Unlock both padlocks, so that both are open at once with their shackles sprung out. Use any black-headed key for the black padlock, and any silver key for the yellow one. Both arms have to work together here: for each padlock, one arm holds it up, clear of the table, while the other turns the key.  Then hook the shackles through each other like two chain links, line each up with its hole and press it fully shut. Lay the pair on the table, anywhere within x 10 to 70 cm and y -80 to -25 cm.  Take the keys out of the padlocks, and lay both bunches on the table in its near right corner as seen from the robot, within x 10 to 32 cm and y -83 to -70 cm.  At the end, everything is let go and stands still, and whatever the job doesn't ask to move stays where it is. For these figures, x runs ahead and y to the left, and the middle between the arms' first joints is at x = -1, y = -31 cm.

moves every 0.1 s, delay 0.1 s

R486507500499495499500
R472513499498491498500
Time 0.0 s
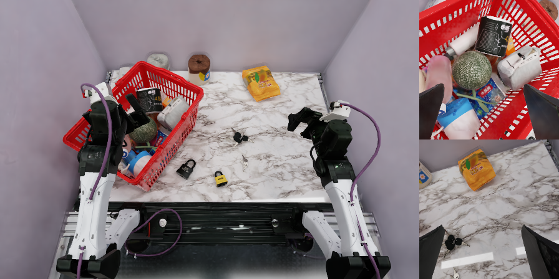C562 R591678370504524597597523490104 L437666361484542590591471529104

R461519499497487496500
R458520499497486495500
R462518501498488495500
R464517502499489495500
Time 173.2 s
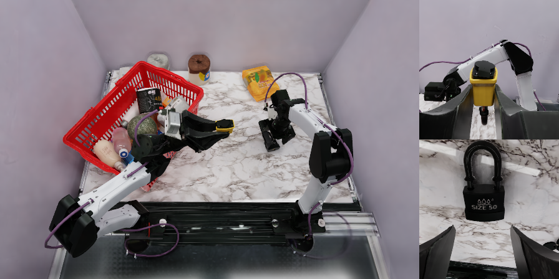C562 R577735370497599510595500530074 L516638333586451512512498401025

R500516500
R500515499
R500514499
R501516497
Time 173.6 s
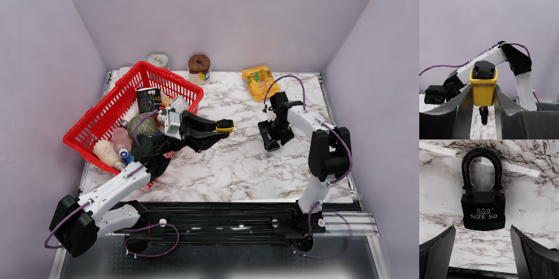C562 R577738371497599511595500530074 L516638333586451512512498401025

R501517496
R501516496
R501513497
R500510498
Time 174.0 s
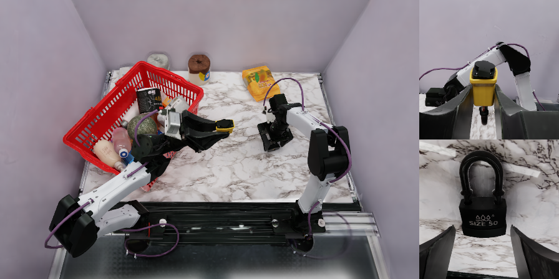C562 R577740371497599510595500530074 L516638333586451512512498401025

R500508497
R501507496
R501507496
R501507495
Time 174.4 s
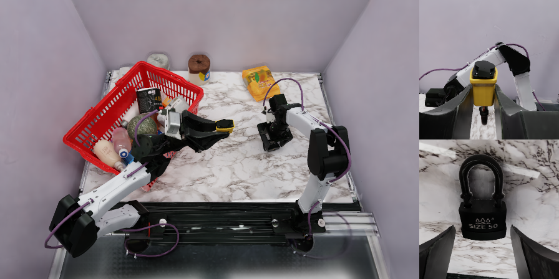C562 R577741371497599511595500530074 L516638333586451512512498401025

R501506496
R501503498
hold
hold
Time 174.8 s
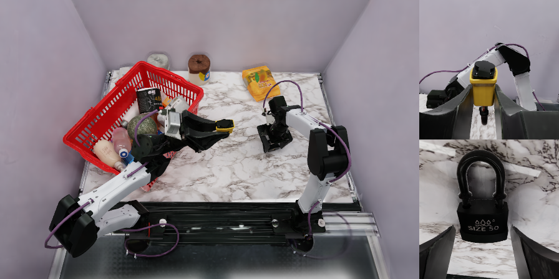C562 R577743370497599510595500530074 L516638333586451512512498401025

hold
hold
hold
R500500499499500500460
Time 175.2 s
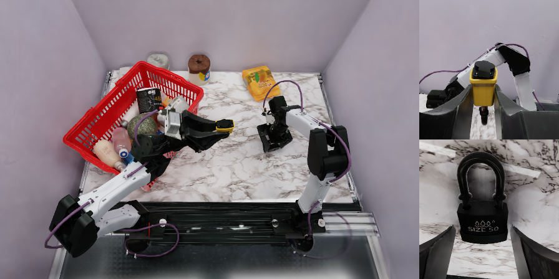C562 R577743370497599510595500530074 L516638333586451512512498401025

R500500499499500500460
R500500499499500500460
R500500500499500500460
R500500500499500500460
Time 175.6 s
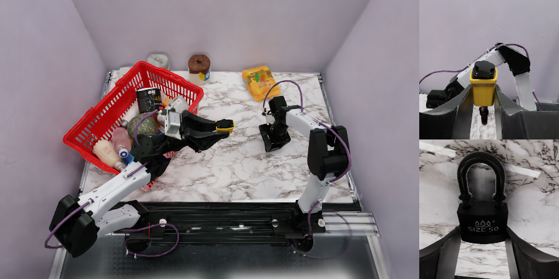C562 R577743370497599510595500530057 L516638333586451512512498401025

R500500499499500500460
R500484500
R499469500
R488455499502501506490
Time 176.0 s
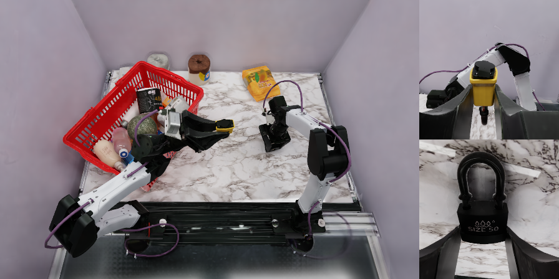C562 R577742369497600508595500530057 L516638333586451512512498401025

R477445501505502512490
R463447498508503519490
R453448495509503524490
R457457497509503522490
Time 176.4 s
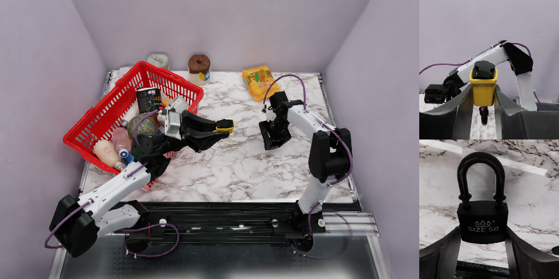C562 R573734368491599508595506529057 L516638333586451512512498401025

R456462496508504523490
R455466493507504525490
R460470494506504522490
R456466494507503525490
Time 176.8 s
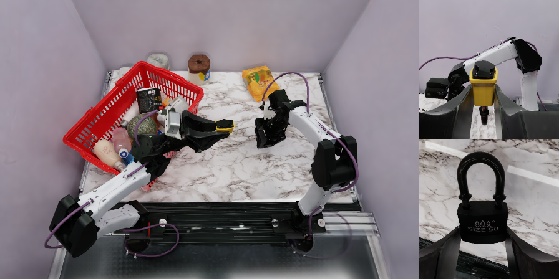C562 R561727365473595512594524526057 L516638333586451512512498401025

R452462495508503527490
R457464496508502525490
R455460494508502527490
R453457494508501528490
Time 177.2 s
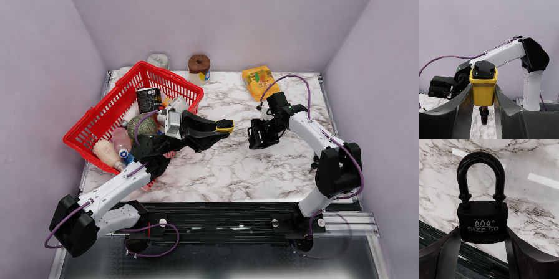C562 R551722362458590514589538524057 L516638333586451512512498401025

R457460495508501526490
R453455491508500529490
R449451489508500532490
R445446484507499536490
